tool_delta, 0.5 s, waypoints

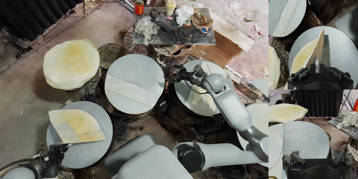R 203 978 467, -66 58 48, 60 1 80, 88. L -323 899 34, 20 88 44, 13 42 -90, 9. Camera 1899, 0 94 34, 100 0 0

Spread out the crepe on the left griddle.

L499515508496500499491
